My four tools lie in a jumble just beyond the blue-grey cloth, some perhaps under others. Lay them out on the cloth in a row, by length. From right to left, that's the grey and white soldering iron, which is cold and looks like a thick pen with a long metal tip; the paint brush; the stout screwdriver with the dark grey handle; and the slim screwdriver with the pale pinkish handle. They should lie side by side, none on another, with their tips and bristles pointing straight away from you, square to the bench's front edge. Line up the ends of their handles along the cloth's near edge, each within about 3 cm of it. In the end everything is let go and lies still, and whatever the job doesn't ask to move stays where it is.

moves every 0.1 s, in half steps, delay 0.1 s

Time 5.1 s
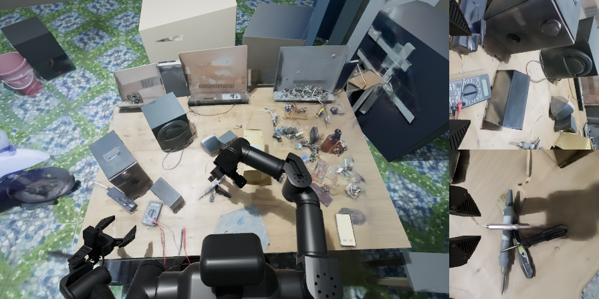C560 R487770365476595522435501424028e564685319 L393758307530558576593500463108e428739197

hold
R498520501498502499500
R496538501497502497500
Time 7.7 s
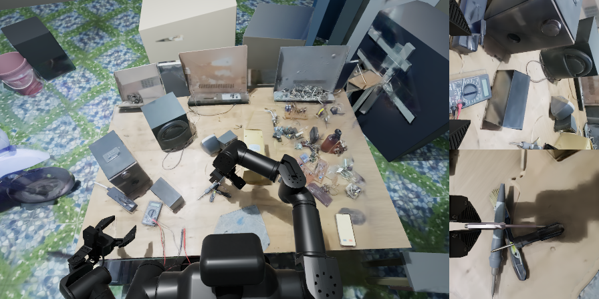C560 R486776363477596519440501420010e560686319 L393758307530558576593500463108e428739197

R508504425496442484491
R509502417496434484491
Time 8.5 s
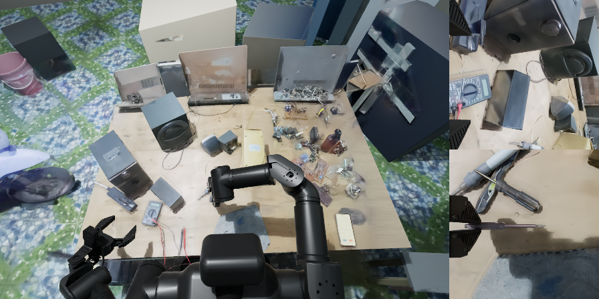C560 R489779327488599493534497406010e558671319 L393758307530558576593500463108e428739197

R519506412494428492491e489478496
R521506410492428491491e490486497
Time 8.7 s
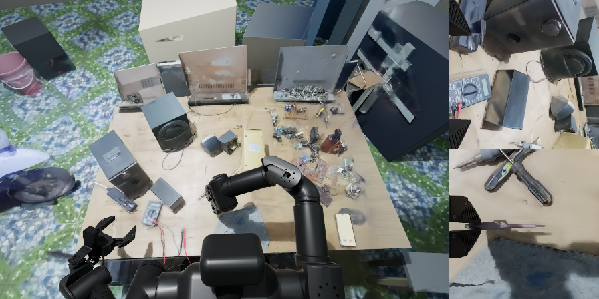C560 R490780318494599488558494419010e557668319 L393758307530558576593500463108e428739197

R521506404492430491491
R524504403495430496491
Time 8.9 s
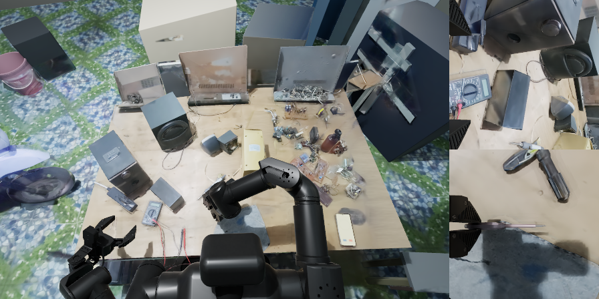C560 R492781307500599484577490437010e555666318 L393758307530558576593500463108e428739197

R525502403498428499491
R530502401502430507491e506498500
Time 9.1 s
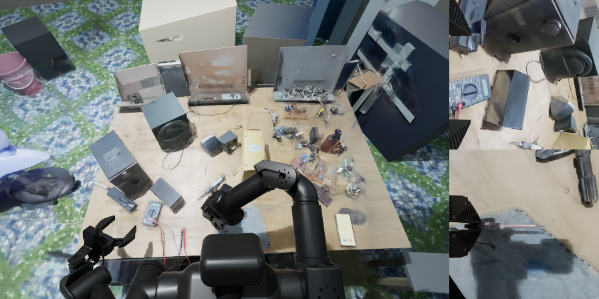C560 R494781297503599484591490459010e554664318 L393758307530558576593500463108e428739197

R530502394502432513491e514508502
R527518399502444515491
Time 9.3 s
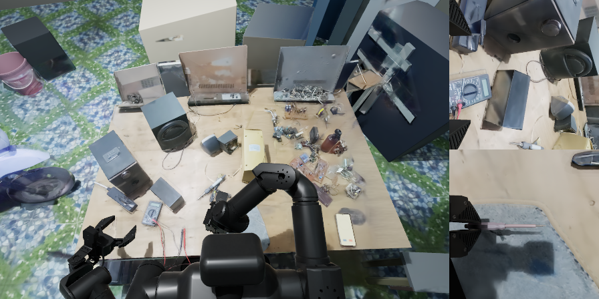C560 R496781287502599486598496483010e554664318 L393758307530558576593500463108e428739197

R523534419505452516491
R520540456502474507491e485528502
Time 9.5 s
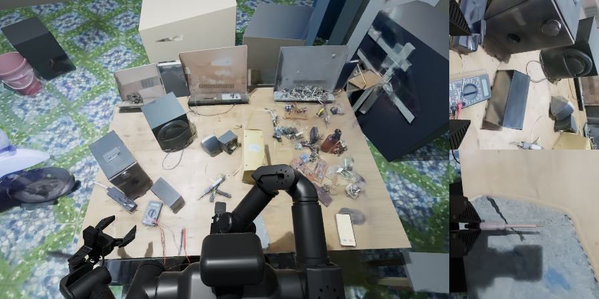C560 R497783280498599488600502497010e553665318 L393758307530558576593500463108e428739197

R513540485501494498491e493538502
R502532501
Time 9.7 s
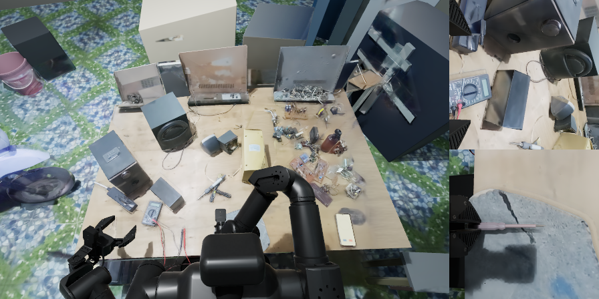C560 R499788276497599488600503504010e552668318 L393758307530558576593500463108e428739197

R500520500
R499510502500500500515
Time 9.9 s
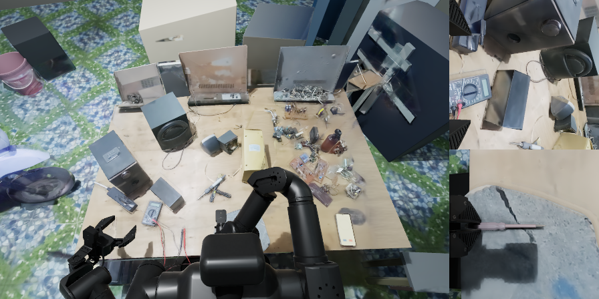C560 R499790276497599488600503504010e551670318 L393758307530558576593500463108e428739197

R499504502500500500515
R499502502500500500512
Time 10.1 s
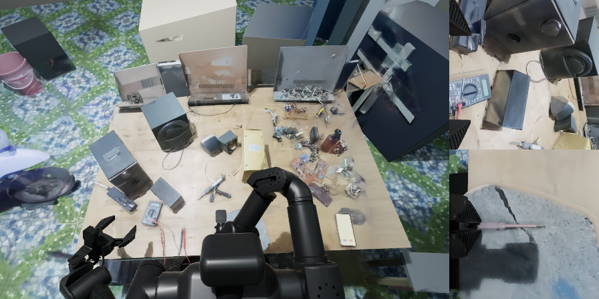C560 R500790276497599488600503504019e551670318 L393758307530558576593500463108e428739197

R499500502500500500505
hold
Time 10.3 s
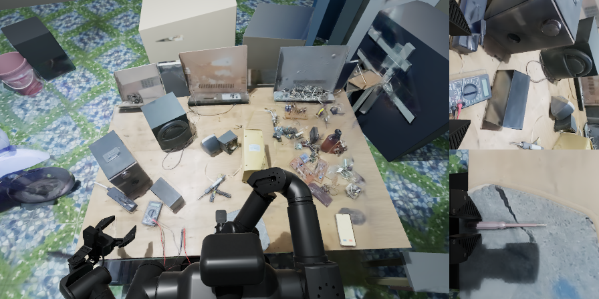C560 R500790276497599488600503504022e551670318 L393758307530558576593500463108e428739197

hold
hold
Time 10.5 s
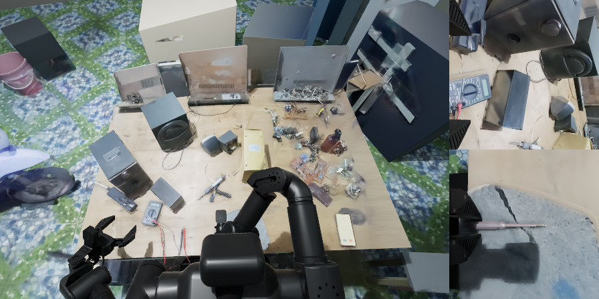C560 R499790276497599488600503504023e551670318 L393758307530558576593500463108e428739197

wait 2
R499486502
R499474502
R502454521496510507500
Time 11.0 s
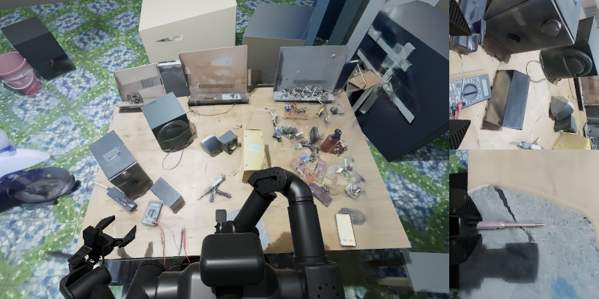C560 R500788277498599488600503503023e554669319 L393758307530558576593500463108e428739197

R505444544491522514500
R508460582488546517505
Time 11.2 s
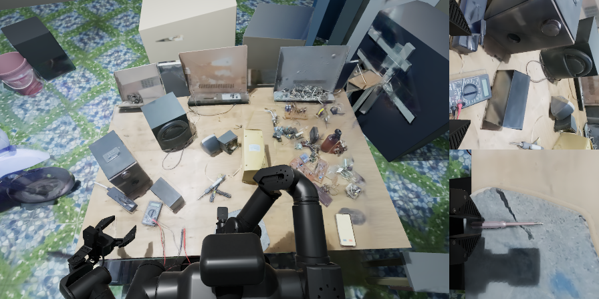C560 R500783281492599485600507496023e562666319 L393758307530558576593500463108e428739197

R511482602481560519505
R509490607480570511508
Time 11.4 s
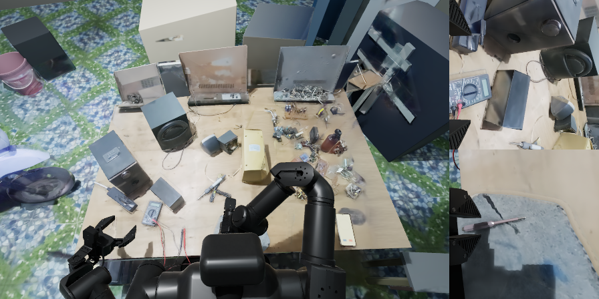C560 R501780291481597482596514475026e575666318 L393758307530558576593500463108e428739197

R507490599479574502506e571520486
R494484588480574496507
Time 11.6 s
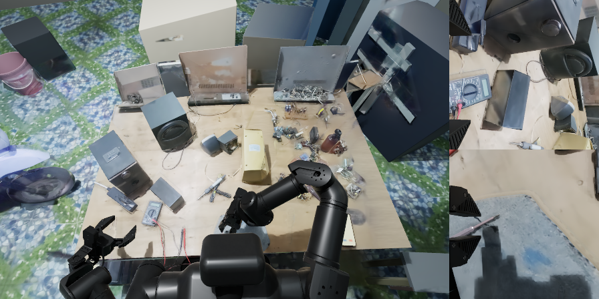C560 R502780298477595479589511455029e583668317 L393758307530558576593500463108e428739197

R490482587485576489505
R486480581489574488507
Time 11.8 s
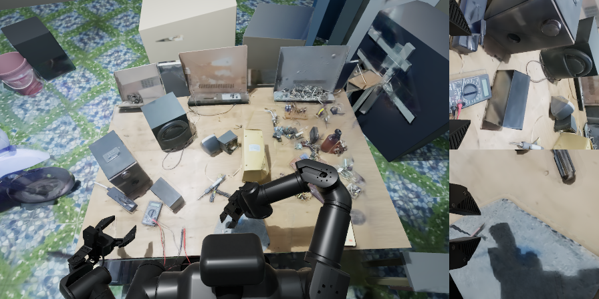C560 R502778310475595480567502426034e585670316 L393758307530558576593500463108e428739197

R484480581491572487506
R485484583494572486506
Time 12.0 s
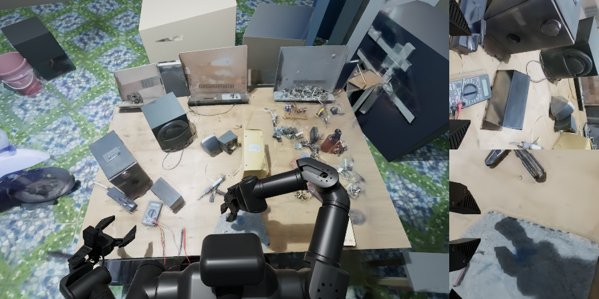C560 R502776319475596484545496411038e583671317 L393758307530558576593500463108e428739197

R484486587498572487500
R483492589501570484500
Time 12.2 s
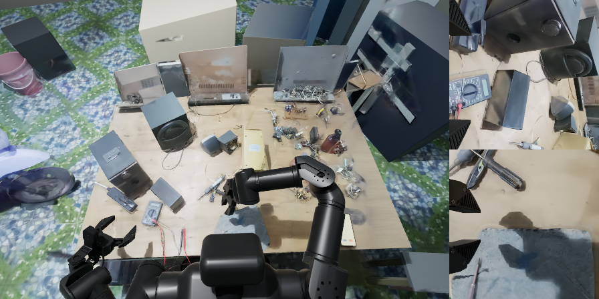C560 R501775328477597490519494402040e579674318 L393758307530558576593500463108e428739197

R483498589503568482500
R481506576505558483500
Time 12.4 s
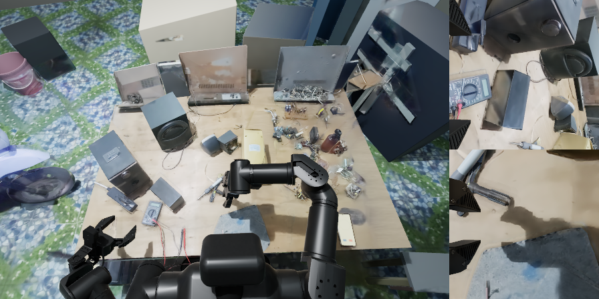C560 R501775336481598495499495400041e574676319 L393758307530558576593500463108e428739197

R485510562505550485500
R486510538501532490500e439500500
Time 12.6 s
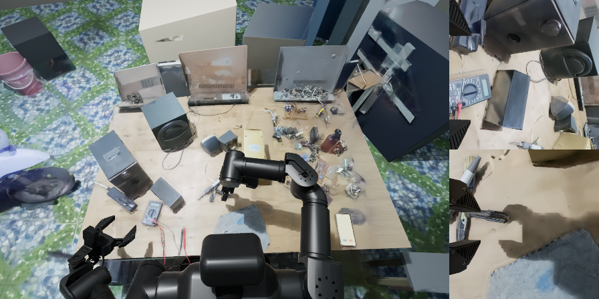C560 R500776346489599503474500403041e565679319 L393758307530558576593500463108e428739197

R488510519499518496500e458486500
R501504517504508495500
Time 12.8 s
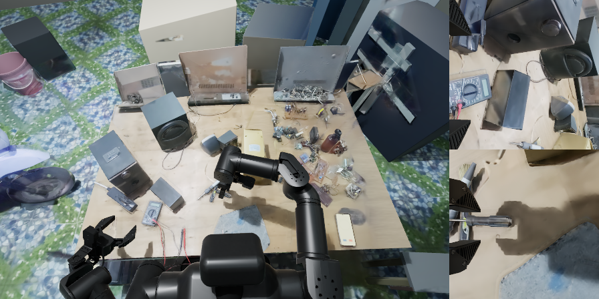C560 R499777347490599502468499405041e561680319 L393758307530558576593500463108e428739197

R501500504
hold
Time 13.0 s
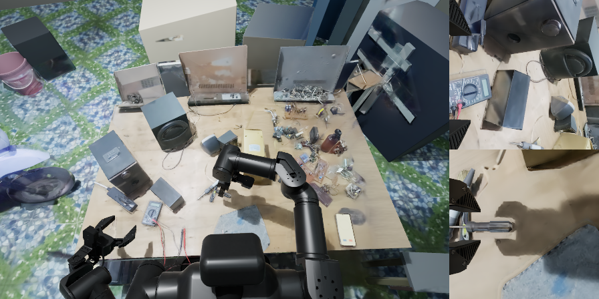C560 R499778349492600503466500406041e560679319 L393758307530558576593500463108e428739197

hold
hold
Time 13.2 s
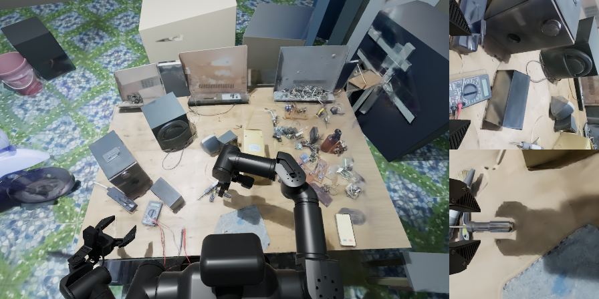C560 R499778348492600503466500406041e560679319 L393758307530558576593500463108e428739197

R499516498
R499532498499498498500
R501550496
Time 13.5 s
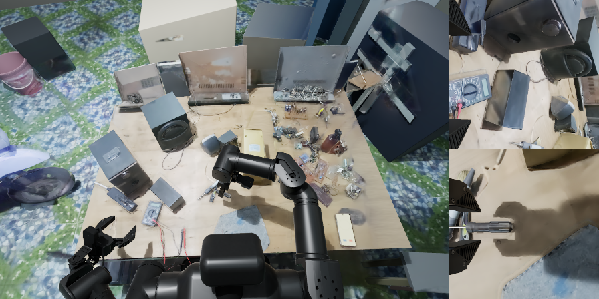C560 R499780349492600503466500406041e559680319 L393758307530558576593500463108e428739197

R499556496
R502548494
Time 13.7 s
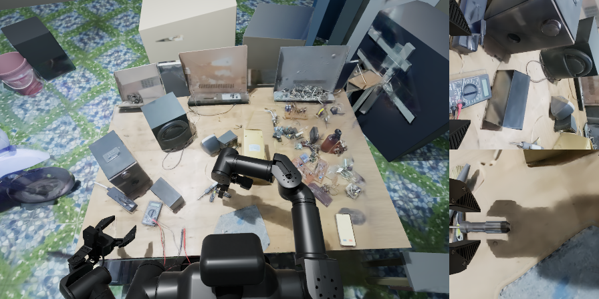C560 R499786349493600503467501406041e557683319 L393758307530558576593500463108e428739197

R500536494e488510498
R499522498e490502499
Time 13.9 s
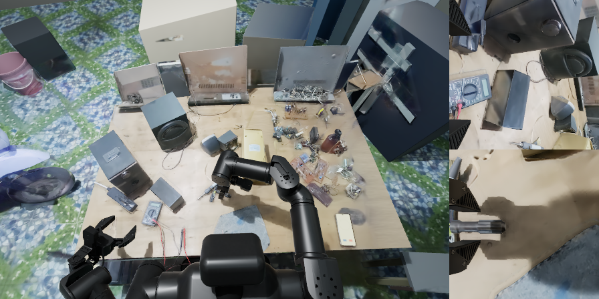C560 R498790348492600503467500406041e557684319 L393758307530558576593500463108e428739197

R502512501
R500506500501500498468
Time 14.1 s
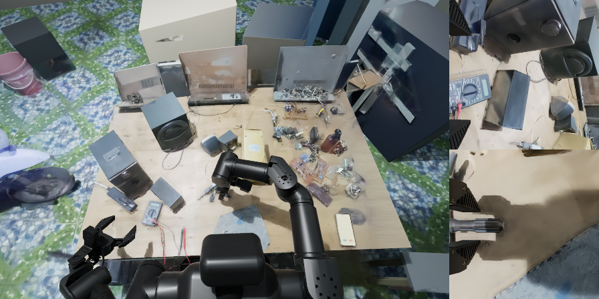C560 R499791348493600503467500406041e556684319 L393758307530558576593500463108e428739197

R498504499500500500468
R499502498500500500476
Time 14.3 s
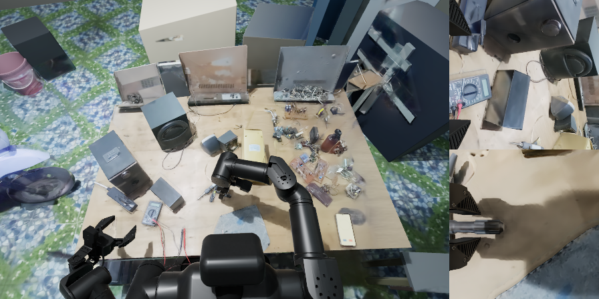C560 R499791348493600503467501406020e556684319 L393758307530558576593500463108e428739197

R501502498500500500489
R501502498500500500489
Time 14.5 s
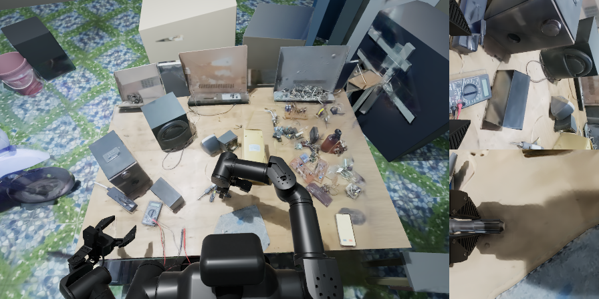C560 R499791348493600503467501406020e556685319 L393758307530558576593500463108e428739197

R501502498500500500489
R501484498
R501468498
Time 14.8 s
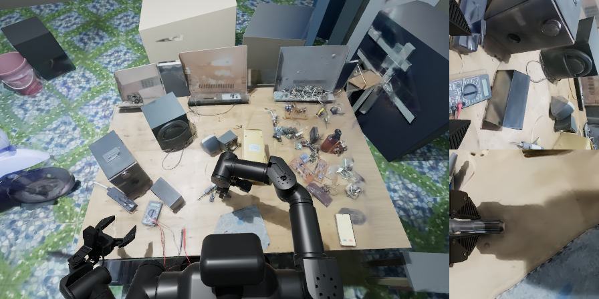C560 R499791348493600503467501406020e556684319 L393758307530558576593500463108e428739197

R497450503
R496440505
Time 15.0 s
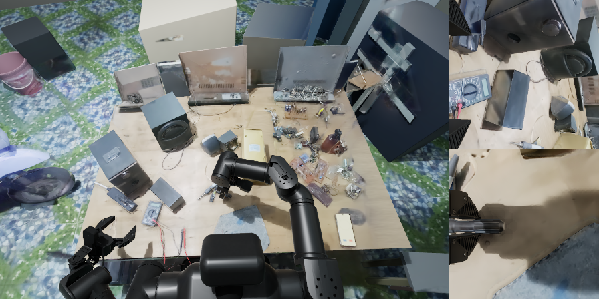C560 R499787348494600503467500406020e557683319 L393758307530558576593500463108e428739197

R496460505
R496484505
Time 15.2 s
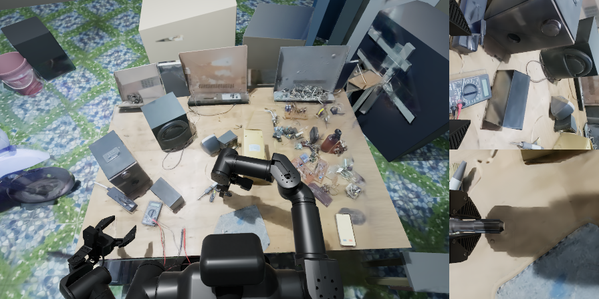C560 R499781348493600503467501406020e557680319 L393758307530558576593500463108e428739197

hold
hold
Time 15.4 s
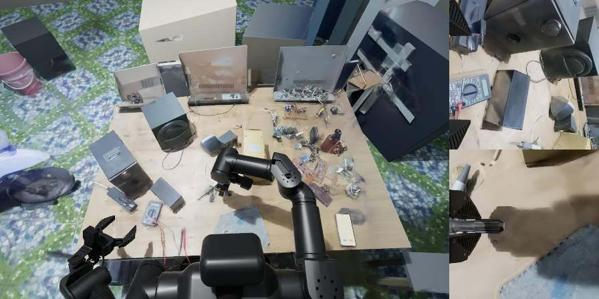C560 R499781348493600503467501406020e558679319 L393758307530558576593500463108e428739197

R504498489499504502490
R505496478496508505490
R510496453493520510490
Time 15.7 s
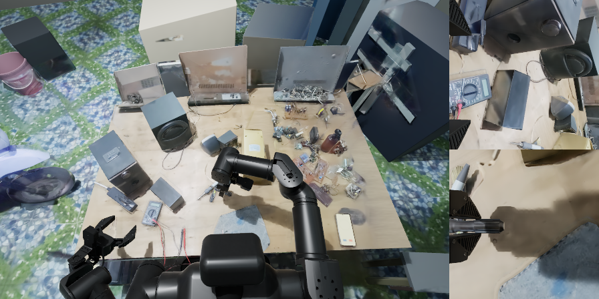C560 R499781347492600503465500406020e560680319 L393758307530558576593500463108e428739197

R516494434492528512490
R519498416488536513490e595520489
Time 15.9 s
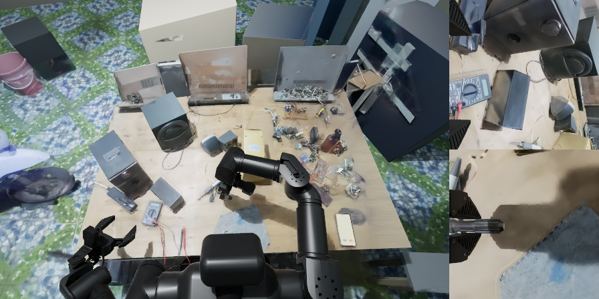C560 R501780340488599502454496411020e569682319 L393758307530558576593500463108e428739197

R517500409488542511490e599518484
R525506405491548503490
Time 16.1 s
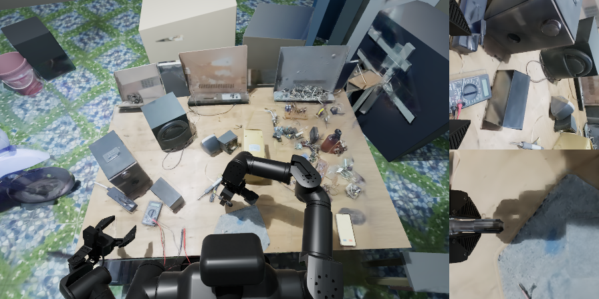C560 R502779331484599500441491420020e579685317 L393758307530558576593500463108e428739197

R523510396490550499490
R522512394487550494490
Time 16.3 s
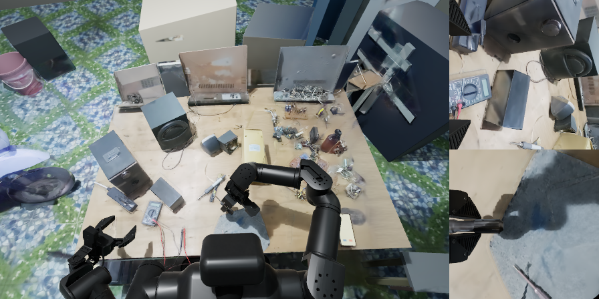C560 R505780322484599501426489433020e587687315 L393758307530558576593500463108e428739197

R520512395488550492490
R518512399488548490490
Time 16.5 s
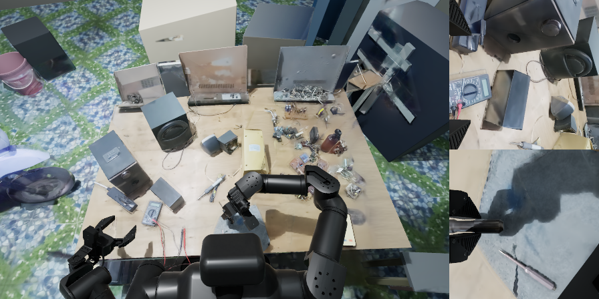C560 R507781312487599501414489450020e593691312 L393758307530558576593500463108e428739197

R518510399487546488490e535556467
R517506405490546486490e523560467
